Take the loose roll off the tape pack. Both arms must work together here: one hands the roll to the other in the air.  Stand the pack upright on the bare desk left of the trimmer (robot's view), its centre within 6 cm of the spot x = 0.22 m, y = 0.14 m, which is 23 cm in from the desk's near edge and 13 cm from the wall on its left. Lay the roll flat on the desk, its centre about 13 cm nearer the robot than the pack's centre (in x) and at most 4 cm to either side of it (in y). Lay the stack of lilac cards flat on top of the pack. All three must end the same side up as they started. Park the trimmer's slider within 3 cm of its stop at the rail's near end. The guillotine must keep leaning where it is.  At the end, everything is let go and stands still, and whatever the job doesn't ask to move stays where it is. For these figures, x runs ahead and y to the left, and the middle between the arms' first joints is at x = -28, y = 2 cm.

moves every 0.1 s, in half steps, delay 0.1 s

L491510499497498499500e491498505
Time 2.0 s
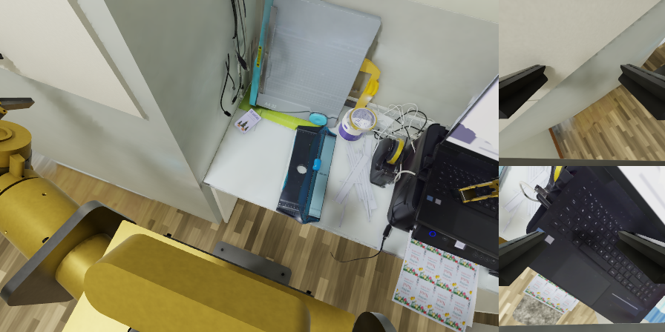C568 R641683307507597525596487525091e670639254 L383630349522580555554537424092e371571232

L468538495489494494500e472494515
L439578492477488490500e443486535
L421620479464484486500e417484556
L418658459454484486500e398488574
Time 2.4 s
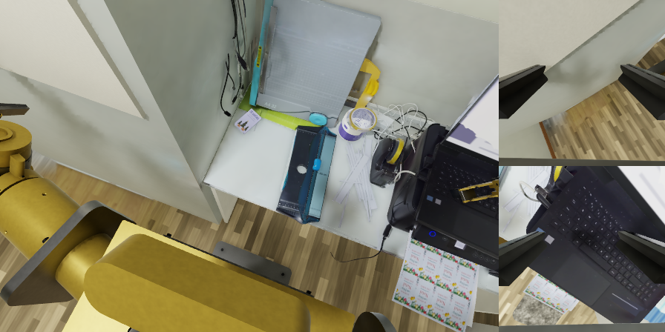C568 R641683307507597525596487525091e670639254 L373641348522586547561525425092e363570238

L423684435446486487500e387494591
L437696409441492491500e386504604
L452694383438496494500e392516613
L467676365438502496500e402526613
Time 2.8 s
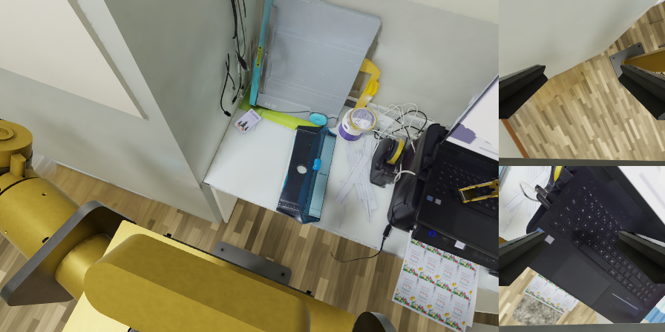C568 R641683307507597525596487525091e670639254 L355680333523596513570492429092e342569256

L478646361444508498500e417534607
L486612370452510499500e437536591
L494578395465510499500e456532569
L499542436480506499500e475520540
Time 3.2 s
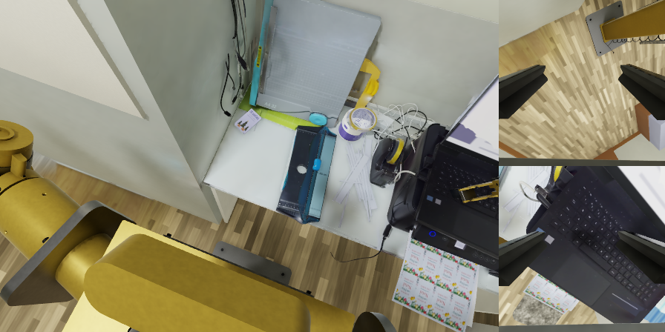C568 R641683307507597525596487525091e670639254 L348708306522594476567467434092e326575276

L503514475491502499500e491508514
L503502492
L506500498
L504500499
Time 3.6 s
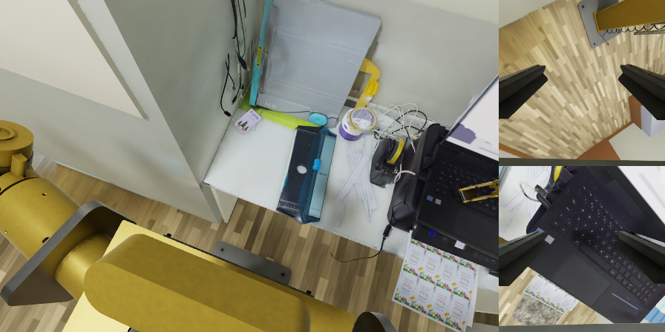C568 R641683307507597525596487525091e670639254 L348712301522593469566463435092e324577281

hold
L504498499
L503502501501502497500e498502501
L502516506503508497500e492506514
L505532513503516497500e486512536
L509548518504526494500e479522557
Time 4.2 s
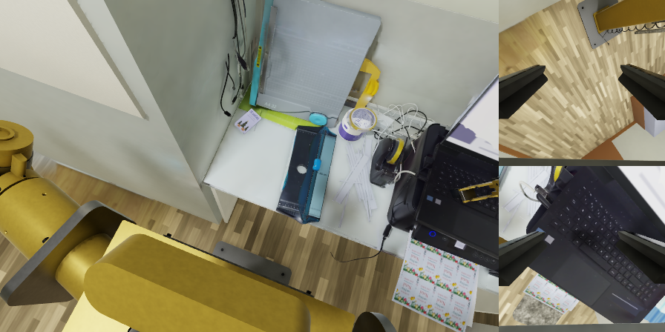C568 R641683307507597525596487525091e670639254 L348714302522593470563463432092e323578284

L515562518505534492500e475530574
L525576516505538490500e477540589
L537586513505544485500e477552601
L550594506505548481500e482564608
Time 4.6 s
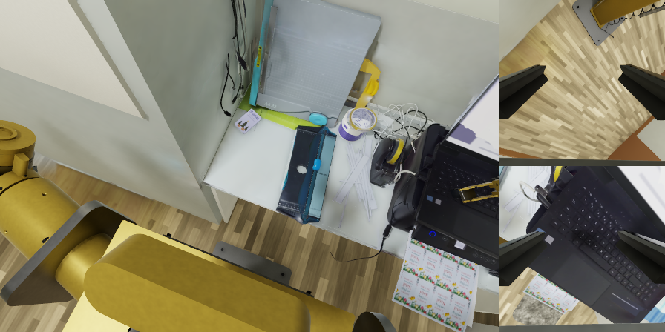C568 R641683307507597525596487525091e670639254 L352728307519593469541464416092e318585299

L565600496507550478500e488576612
L581604483508554476500e496590611
L597602469508554471500e505602607
L612594452508554467500e516612601
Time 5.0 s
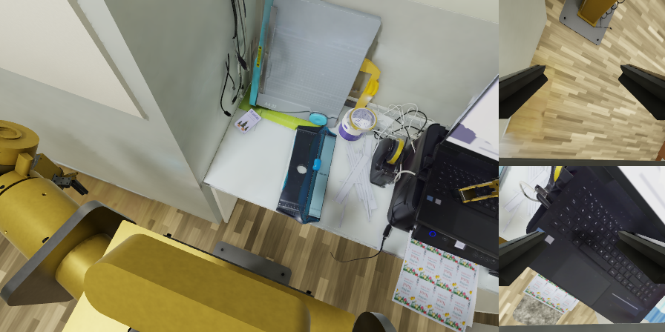C568 R641683307507597525596487525091e670639254 L368752307524592469495469405092e317605323

L623584435510552466500e527620590
L632570421510550464500e535626579
L642554406508546460500e542630565
L642538397507542458500e549630549
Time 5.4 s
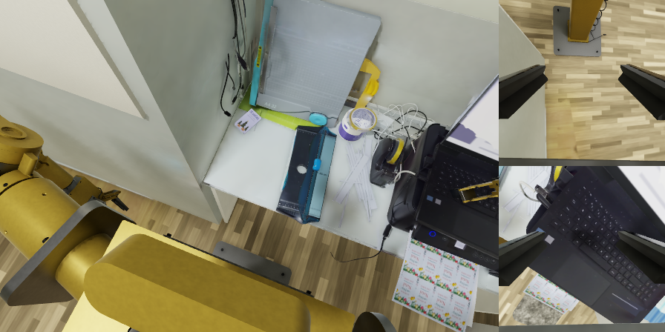C568 R641683307507597525596487525091e670639254 L391767297534589468459483410092e322626338

L637520389508538460500e552624534
L636504398510532460500e556616521
L622488395505524464500e555606509
L608478402507522467500e552592501
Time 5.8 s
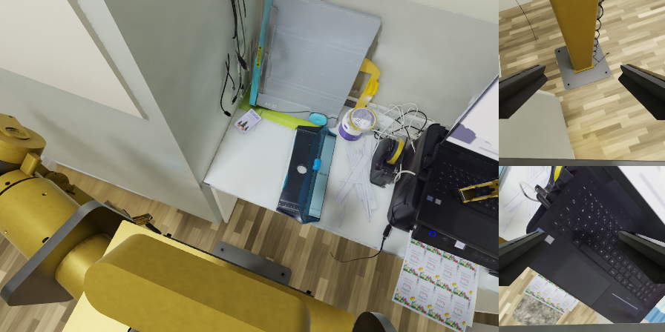C568 R641683307507597525596487525091e670639254 L419771277550579465436506424092e333650345

L591474415506518472500e547578494
L572472427502512478500e538562492
L552476447502508482500e529544493
L531484469500504489500e517526495
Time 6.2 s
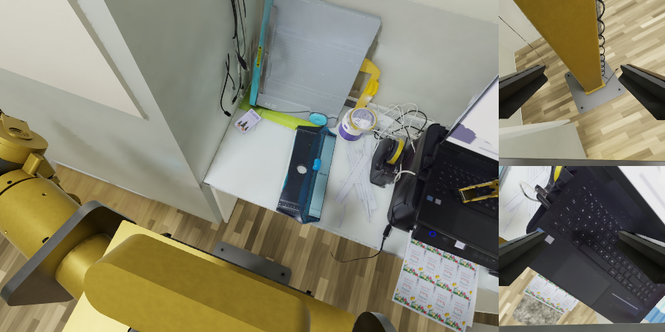C568 R641683307507597525596487525091e670639254 L437766262560571462430523432092e341665344

L512494487e507510497
L501498497
L500500500
hold
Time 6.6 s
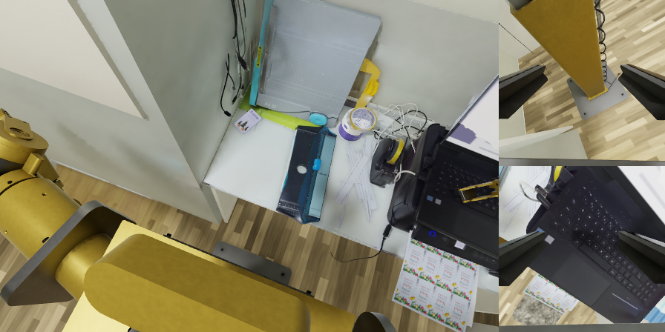C568 R641683307507597525596487525091e670639254 L439764259562569461430525433092e343668344

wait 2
L515498505501498497500e504504499
L553490520503492492500e514518497
L605474538506484483500e529534493
L654454558507476474500e544550487
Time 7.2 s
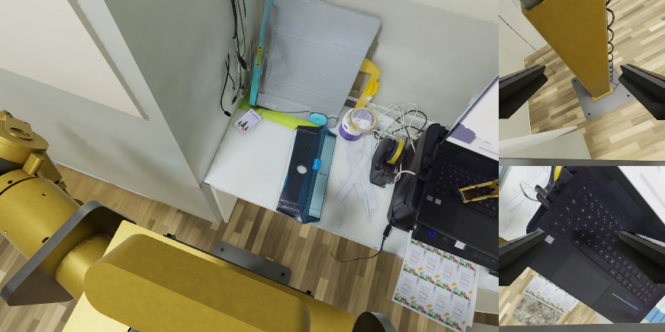C568 R641683307507597525596487525091e670639254 L447763263566567466435530430092e345671343

L689430577507468469500e556564478
L707404596506458466500e569572469
L708378610500448461500e580578456
L694360628494442462500e586578445
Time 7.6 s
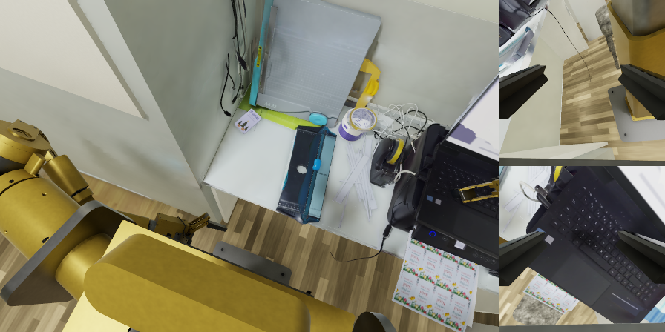C568 R641683307507597525596487525091e670639254 L486747284586551492465546418092e357683338

L666352646488436464500e592574432
L626360657481430469500e596568422
L581384657473428476500e599560412
L538414646467428481500e597548407
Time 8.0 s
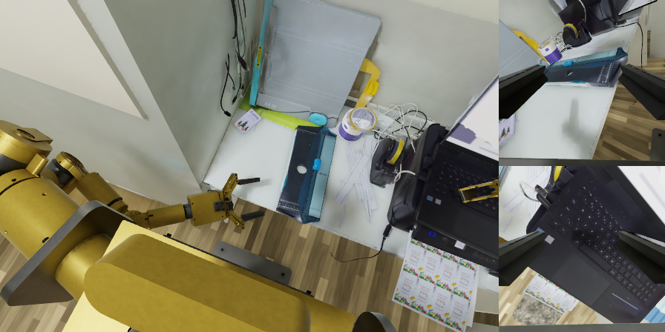C568 R641683307507597525596487525091e670639254 L515720318589532534520540411092e375697324

L501450629461432487500e592536404
L475488600457438493500e584524407
L460514569456444498500e577514412
L455530539460454501500e566506421
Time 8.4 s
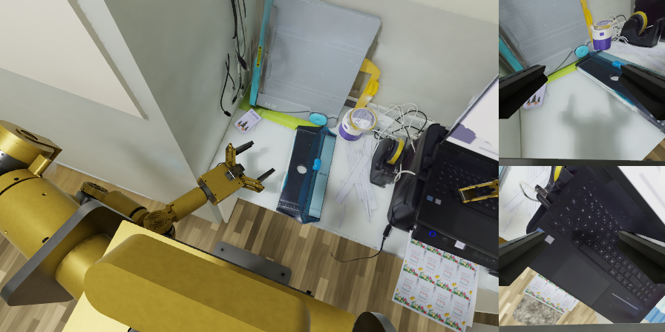C568 R641683307507597525596487525091e670639254 L511714347562543565568512427092e394704304

L459534516465464503500e552500435
L467532502473474502500e539498451
L483518496483486500500e521498470
L494508496494496500500e508498488
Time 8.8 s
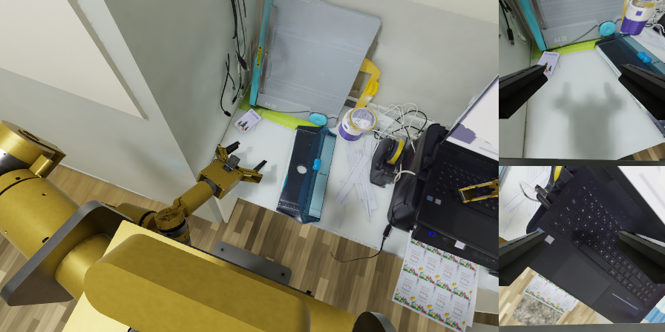C568 R641683307507597525596487525091e670639254 L504720349549556566580500440092e402704294

hold
hold
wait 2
R482506524503504503500e492506512
R436522585511510511500e468520540
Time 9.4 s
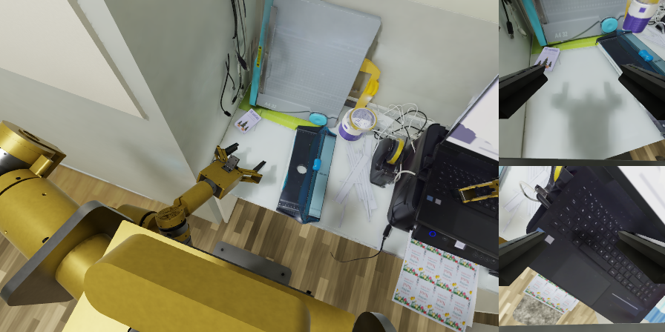C568 R641684308507596525596487524091e669640255 L504720349548558566581499441092e403704293

R379538648521516520500e440534571
R339542681526518522500e416538588
R324536676528514517500e402532590
R337522645526506511500e409520576
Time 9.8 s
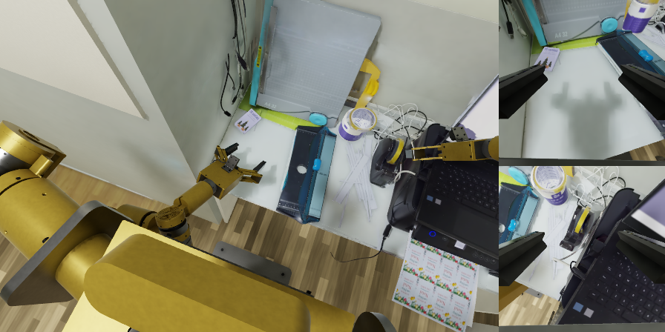C568 R617691340500591541600497509091e658645267 L504720349548558566581499441092e403704293

R386512587517500506500e437510548
R450504530e472502522
R487500505
hold
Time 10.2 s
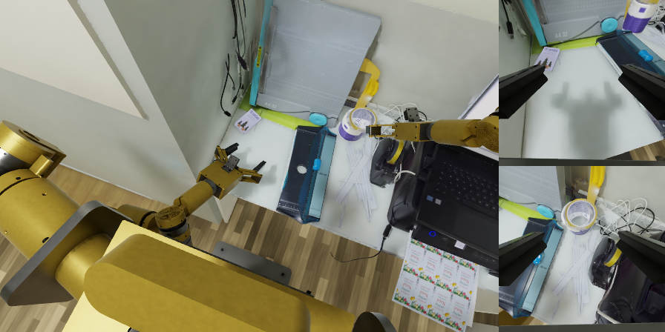C568 R598693356497586550600500507091e647648276 L504720349548558566581499441092e403704293

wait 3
R498504507e499498503
R496518523498498501500e497498503
R498534544497498503500e495496504
R505548562e497496503
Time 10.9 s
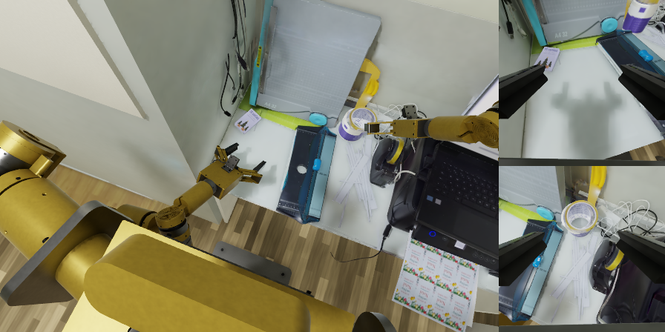C568 R598695360496587550600501507091e647647276 L504720349548558566581499441092e403704293

R517560571e495494504
R529564570e495494504
R541560561e497496503
R542550548501504497500e497496503
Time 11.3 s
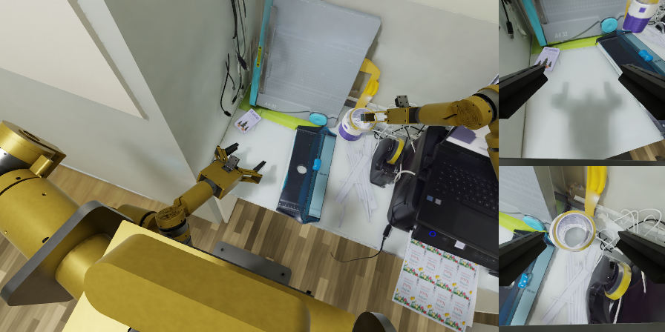C568 R602707374495587550600501508091e646647277 L504720349548558566581499441092e403704293

R531532529e499496503
R513514510e497498503
R503502503
hold
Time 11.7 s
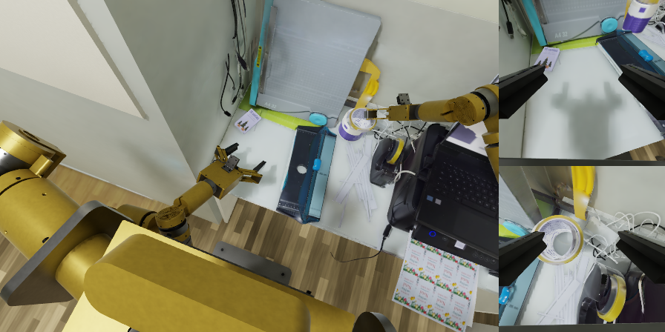C568 R607713380497586550600500506091e646646277 L504720349548558566581499441092e403704293

hold
hold
R498506501499498498460
R498510501499498498460
R497516499500500500460
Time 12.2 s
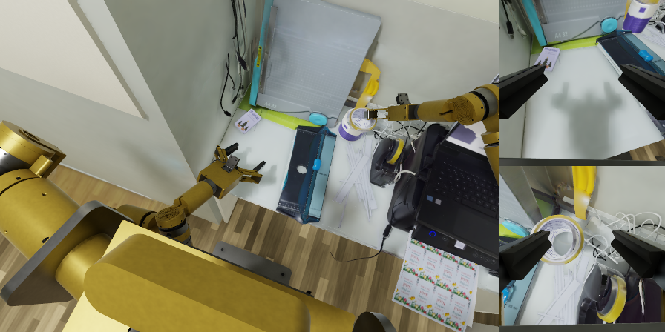C568 R607713380497587550600500507071e646647277 L504720349548558566581499441092e403704293

R497522499500500500473
R499528498497500499490
R500526500
R500520500
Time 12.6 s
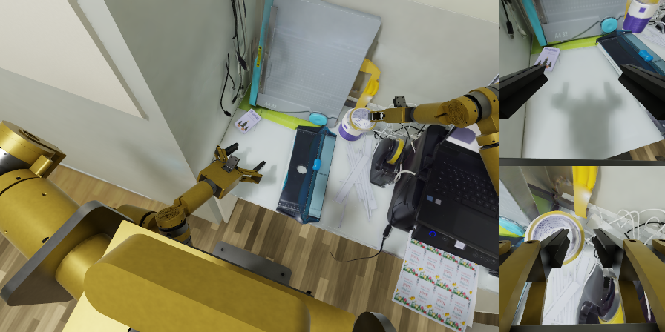C568 R606718380497587550600499507034e645648277 L504720349548558566581499441092e403704293

R499516498
R499510498500500500466
R499504498500500500466
R500500500500500500479
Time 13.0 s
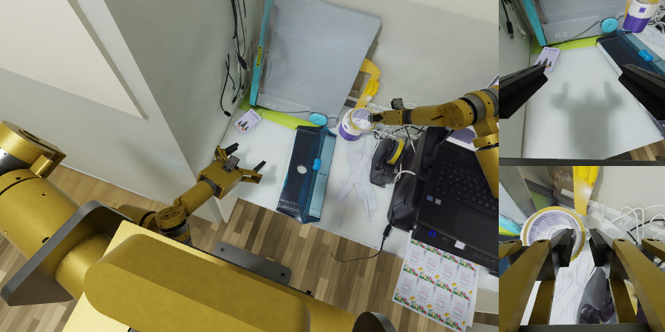C568 R606720380497587549600499507016e645649277 L504720349548558566581499441092e403704293

R500500500500500500491
R500500500500500500491
R502500499500500500491
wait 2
R500492500
R500482500
R496462489
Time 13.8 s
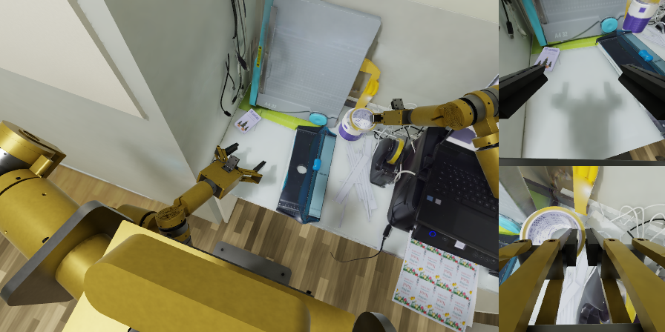C568 R606720380497587549600499507010e645649277 L504720349548558566581499441092e403704293

R492446479
R490434468
R487428456
R488430453
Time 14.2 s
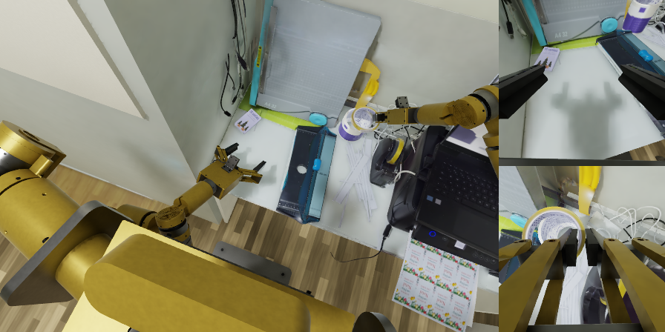C568 R604709373497587549600500507010e647644277 L504720349548558566581499441092e403704293

R489432455
R491450467
R495464481
R496482491
